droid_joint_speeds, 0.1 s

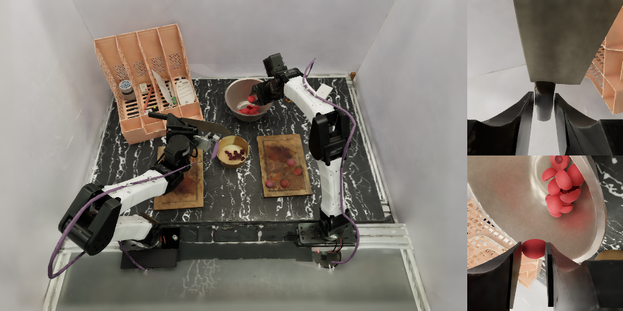R joints 20 126 114 -46 -2 88, 511 -84 143, 49 20 -85, -79 -31 -53, 27. L joints -35 71 27 35 -37 95, 351 216 229, 99 4 -12, -13 18 -97, 22. Camera -203 23 971, 48 -1 -88, -4 -100 -1

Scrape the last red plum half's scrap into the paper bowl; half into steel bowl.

[0.01, -0.02, 0.01, -0.06, 0.04, 0.05, 0.54, -0.14, -0.06, 0.26, -0.68, -0.31, -0.42, 1.00]
